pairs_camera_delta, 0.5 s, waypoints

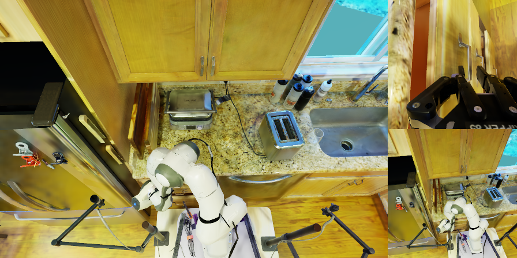R -141 386 1528, 48 -1 88, 2 100 0, 22. Camera 1414, 0 -51 -86

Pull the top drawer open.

position x=+2 y=+8 z=+22 rotation rx=+0.3 ry=-0.9 rz=+0.4 grip=-19
